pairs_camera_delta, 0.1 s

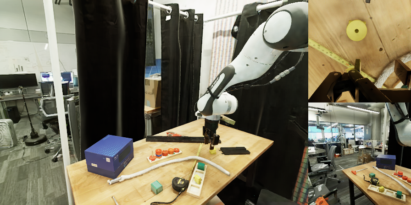R 315 247 863, 1 97 24, 15 24 -96, 53. Camera 532, -2 -97 -24

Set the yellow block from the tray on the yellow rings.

position x=-45 y=+2 z=-90 rotation rx=-0.3 ry=-9.5 rz=-3.3 grip=-3
